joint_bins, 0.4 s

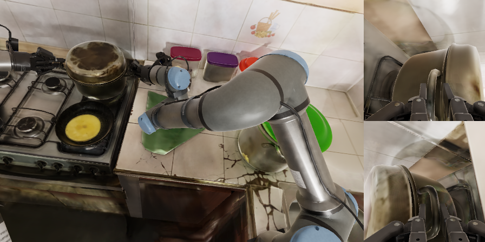R joints -61 -142 -89 21 92 69, 810 -67 72, 73 45 -51, -24 -53 -81, 20. L joints -75 -153 -57 -50 22 -4, 901 228 74, 29 -88 -37, 0 -39 92, 22. Camera 80 3 751, 52 -26 -81, -27 -95 13

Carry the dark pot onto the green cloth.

128 128 128 128 128 128 0 128 128 129 128 128 128 65
